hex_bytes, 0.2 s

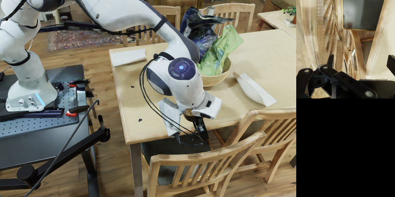R 189 674 522, 30 94 18, -22 -11 97, 88. Camera 835, 0 71 71, 100 0 0

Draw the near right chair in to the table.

7D87317FB7FC7D8810000
